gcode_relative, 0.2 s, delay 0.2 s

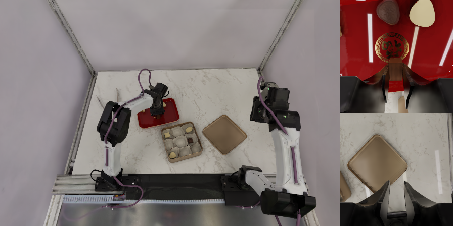R 247 -339 250, 66 -9 -75, -13 -99 0, 23. L 382 111 38, 37 2 -93, 12 -99 3, 20. Camera -164 13 974, 51 3 -86, 0 -100 -3

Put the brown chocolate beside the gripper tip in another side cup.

T1 G91 G1 X0.0 Y0.0 Z0.0 A0.0 B0.0 C0.0 S23.0
T2 G91 G1 X-37.9 Y-24.0 Z12.6 A-1.5 B2.1 C1.0 S14.2
